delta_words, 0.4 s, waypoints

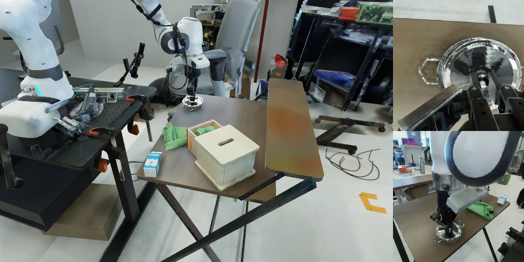R -19 526 1020, 0 100 0, 18 0 98, 17. Camera 574, 0 58 82, 100 0 0

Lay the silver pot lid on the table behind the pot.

R up 33 tipaway 0 close 17
